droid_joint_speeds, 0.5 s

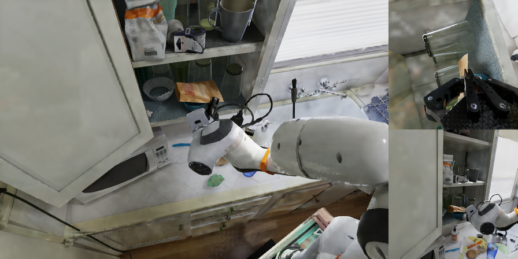R joints 23 -3 -13 -136 -110 125 58, 627 -46 423, 73 -65 -21, -2 29 -96, 1. Camera 171 317 1046, 49 -30 -82, -52 -86 0

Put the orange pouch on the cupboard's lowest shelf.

[0.01, 0.00, -0.01, 0.00, 0.00, 0.00, 0.01, 1.00]
